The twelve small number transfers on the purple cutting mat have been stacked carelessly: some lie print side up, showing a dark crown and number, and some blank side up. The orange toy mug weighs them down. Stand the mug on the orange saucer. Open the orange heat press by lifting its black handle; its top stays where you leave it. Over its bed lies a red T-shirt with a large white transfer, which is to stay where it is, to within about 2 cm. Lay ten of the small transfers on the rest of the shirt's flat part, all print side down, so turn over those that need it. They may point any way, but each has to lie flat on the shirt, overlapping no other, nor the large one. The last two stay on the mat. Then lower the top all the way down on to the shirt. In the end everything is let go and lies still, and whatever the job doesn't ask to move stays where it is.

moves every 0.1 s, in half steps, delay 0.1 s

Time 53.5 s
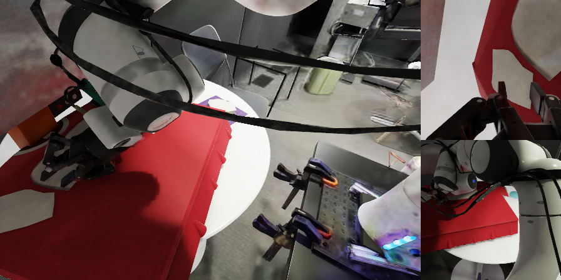C543 R428591313423558473552581527031e561486322

R617470623558462535500
R622482644568458541500
R621484652572456545500
R619480650574456547500
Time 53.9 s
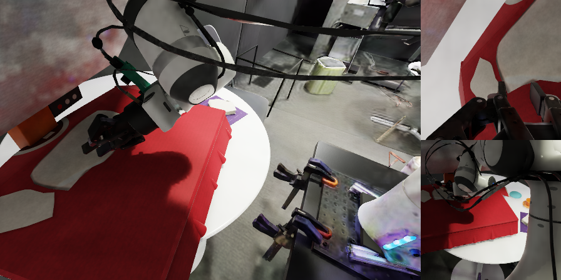C543 R443591335420554475530573561031e570478326

R616474645574456547500
R612470641576456547500
R610470637576454547500
R608472637576454547500
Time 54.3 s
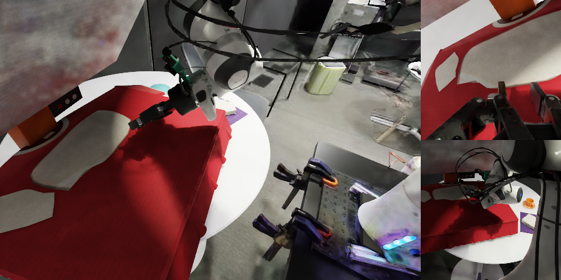C543 R459592360415546476500547588031e577475333

R606476637576454547500
R598482633576446535500
R588492626577440524500
R575500618578428506493
